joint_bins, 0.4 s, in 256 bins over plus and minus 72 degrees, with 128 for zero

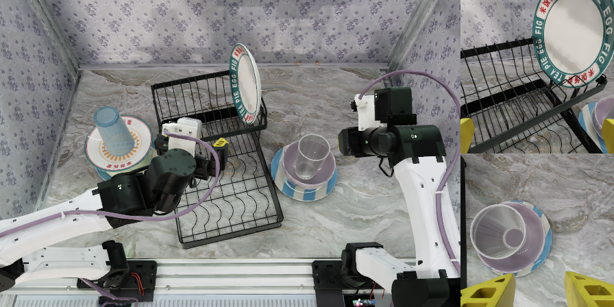R joints 2 61 72 -67 -3 -4, 257 -285 257, 55 7 -83, 13 -99 0, 35. L joints -69 57 54 -21 -46 -23, 228 78 312, 91 -30 -30, -28 -96 8, 92. Camera -186 3 947, 51 1 -86, 0 -100 -1

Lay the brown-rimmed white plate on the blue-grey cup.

128 128 128 128 128 128 96 124 167 160 125 118 124 255
